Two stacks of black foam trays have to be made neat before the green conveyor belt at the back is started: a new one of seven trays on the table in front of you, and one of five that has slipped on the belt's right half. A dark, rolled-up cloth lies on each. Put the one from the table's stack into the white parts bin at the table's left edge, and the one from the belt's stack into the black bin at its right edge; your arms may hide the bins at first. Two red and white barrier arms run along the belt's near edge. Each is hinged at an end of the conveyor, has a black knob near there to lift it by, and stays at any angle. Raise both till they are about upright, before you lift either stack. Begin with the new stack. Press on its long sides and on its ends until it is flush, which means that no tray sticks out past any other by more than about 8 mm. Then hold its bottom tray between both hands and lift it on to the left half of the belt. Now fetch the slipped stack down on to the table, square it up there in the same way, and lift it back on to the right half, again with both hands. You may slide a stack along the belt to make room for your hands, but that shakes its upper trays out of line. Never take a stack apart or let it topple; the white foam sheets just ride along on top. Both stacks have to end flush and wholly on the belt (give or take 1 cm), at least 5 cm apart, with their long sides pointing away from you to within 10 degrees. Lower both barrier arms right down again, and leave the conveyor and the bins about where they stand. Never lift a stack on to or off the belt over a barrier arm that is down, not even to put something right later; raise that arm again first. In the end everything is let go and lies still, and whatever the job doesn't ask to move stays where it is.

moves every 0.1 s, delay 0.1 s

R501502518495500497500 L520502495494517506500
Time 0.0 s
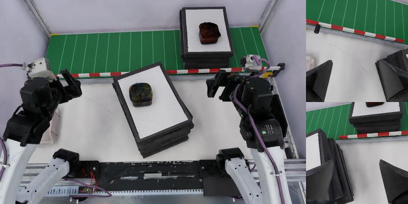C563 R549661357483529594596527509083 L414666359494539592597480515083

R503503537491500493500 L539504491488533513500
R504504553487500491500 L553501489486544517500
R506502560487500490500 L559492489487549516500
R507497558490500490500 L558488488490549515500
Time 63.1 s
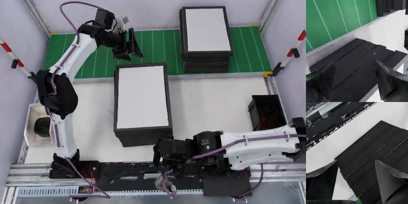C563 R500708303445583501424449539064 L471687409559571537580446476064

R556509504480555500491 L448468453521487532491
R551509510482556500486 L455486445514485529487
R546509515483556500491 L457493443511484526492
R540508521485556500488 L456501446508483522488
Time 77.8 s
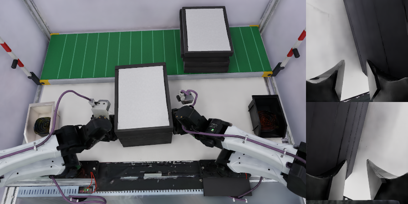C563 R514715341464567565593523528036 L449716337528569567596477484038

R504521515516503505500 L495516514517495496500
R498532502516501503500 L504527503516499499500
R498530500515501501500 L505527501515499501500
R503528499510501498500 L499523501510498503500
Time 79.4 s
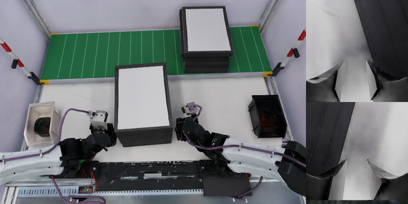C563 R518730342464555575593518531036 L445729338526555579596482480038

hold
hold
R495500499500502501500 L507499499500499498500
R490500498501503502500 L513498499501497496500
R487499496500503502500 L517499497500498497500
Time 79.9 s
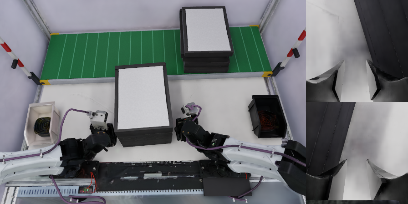C563 R518730342464555576593518531036 L446729338526555580596482481038

R486497496500503502500 L517496497500498498500
R484492498500502504500 L519489499501499496500
R480486500500501507500 L522483501501499493500
R467472500500497516500 L538468501501502482500
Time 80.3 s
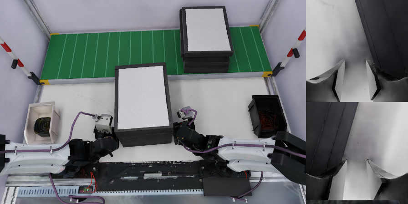C563 R515733339465557575593514533036 L448733335524558578597487480038

R454459498501493524500 L551457501501505473500
R446449497502490529500 L559448500501507468500
R436439496503486534500 L569439498501509462500
R441444496502487530500 L562444498501508467500
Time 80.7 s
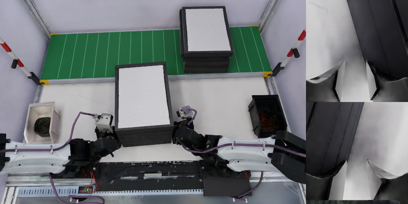C563 R513731339464555575593518532036 L451731335526556578596481481037

R444448496502488528500 L559447499501508470500
R449452497502489525500 L553452499501507473500
R453457497501490522500 L548456499501507477500
R481479499501495508500 L518477500501504494500
R508500501500499493500 L488497501501502510500
R507490507502495498500 L490491504502507507500
R505482513504492502500 L493485507502512503500
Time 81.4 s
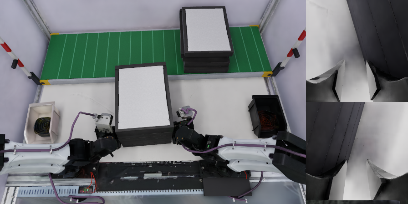C563 R514731339463555575593517533036 L450730335527556578596482480038

R494470534514487507500 L505473529511518497500
R484466549523481508500 L513470547519523495500
R482481552523479503500 L512481555521523500496
R482489550522478501500 L514485554521524502500
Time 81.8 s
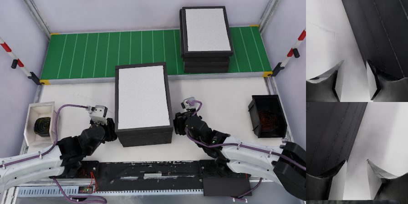C563 R515724348459545579591519537036 L448724343532548582594478476038

R481489543520480502495 L516486547518522501495
R482484542519483504495 L514484545517519499500
R482491529513487503500 L514492531511515500500
R483499520506491502500 L513500520506510500500
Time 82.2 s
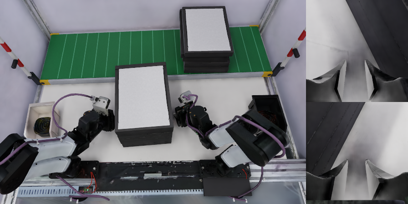C563 R517733361453543577587508548033 L444732358536549580593489465033

R483494513504493503500 L515495512505508499500
R487492509503495503500 L513490510504506498500
R490492505502496503500 L510491506503506498500
R491492504502496503500 L510491505502505498500
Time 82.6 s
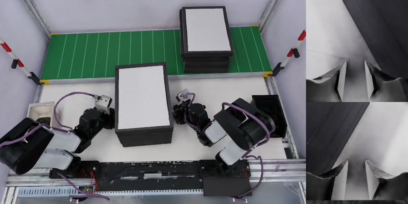C563 R515734364451541577585506552033 L445733360538547580592491462033

R491492504502496503500 L510491505502505498500
R491492505502497503500 L509491506502505498500
R492493504502497503500 L508491506502504499500
R494494504501498502500 L505492506502503499500
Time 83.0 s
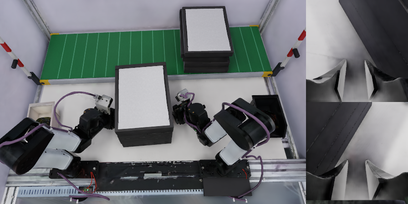C563 R514734364449541576585507553033 L446733360540547579591490460033

R497497502 L502496503
hold
hold
R503502499
